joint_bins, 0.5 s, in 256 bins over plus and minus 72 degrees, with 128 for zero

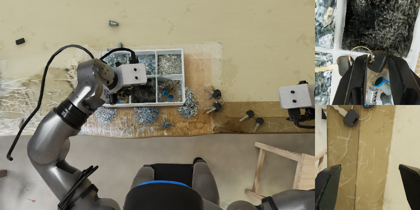R joints -109 -85 118 42 50 -28 90, 262 -304 68, -4 28 -96, 100 7 -2, 55. L joints -107 61 -80 8 -32 50 -73, 319 113 55, 4 -29 -95, -99 -15 1, 19. Camera 138 -1 690, 21 5 -98, 0 -100 -5

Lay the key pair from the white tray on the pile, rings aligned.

128 128 128 128 128 128 128 171 118 113 130 129 126 140 124 0
